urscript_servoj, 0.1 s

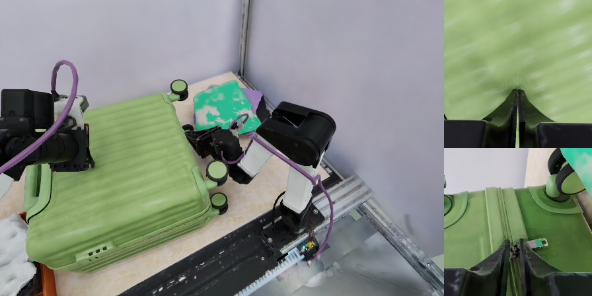R joints 23 98 23 64 18 91, 397 -158 126, 98 8 -19, -19 -4 -98, 12. L joints -30 87 93 -58 -1 0, 324 126 268, 54 -30 -79, -48 -88 0, 0. Camera -114 3 753, 52 -29 -80, -49 -87 0
servoj([0.4031, 1.7021, 0.4059, 1.1246, 0.3185, 1.5943]) # right
rq_move(218) # right
servoj([-0.5196, 1.5162, 1.6318, -1.0115, -0.0134, -0.0066]) # left
rq_move(255) # left

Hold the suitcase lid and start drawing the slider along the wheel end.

servoj([0.4282, 1.6895, 0.3608, 1.1713, 0.3472, 1.6103]) # right
rq_move(241) # right
servoj([-0.5206, 1.5308, 1.6053, -1.0214, -0.0151, -0.0073]) # left
